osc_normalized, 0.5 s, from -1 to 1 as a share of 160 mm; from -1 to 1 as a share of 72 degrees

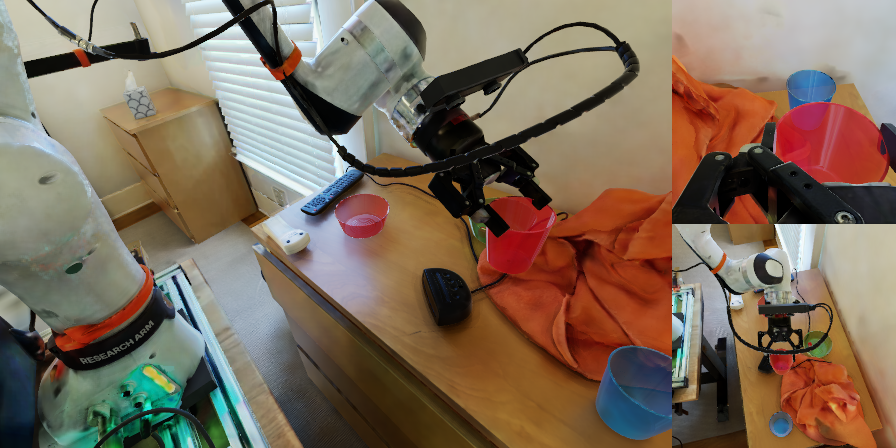R 463 -273 191, -6 -88 -46, -100 7 0, 77. Camera 115 -424 464, 39 69 -61, 80 -58 -15

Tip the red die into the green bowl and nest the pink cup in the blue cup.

[-0.068, -0.442, 0.004, 0.002, -0.001, 0.001, 0.17]
